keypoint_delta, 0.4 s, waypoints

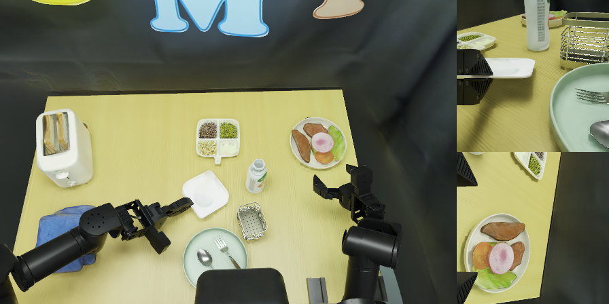R 336 1060 449, -27 57 77, 95 1 33, 108. L -120 1150 366, 66 56 50, -45 83 -33, 3. Camera 1205, 1 90 44, 100 -1 0

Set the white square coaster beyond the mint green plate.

L501520496502497500498505498
